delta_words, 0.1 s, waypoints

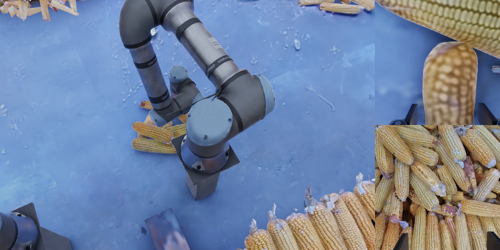R -385 567 -236, 20 89 -42, -90 -1 -45, 87. L -36 1391 761, 0 100 0, -78 0 -62, 71. Camera 1410, 0 90 44, 100 0 0

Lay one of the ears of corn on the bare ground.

L down 5 cw 1 close 4
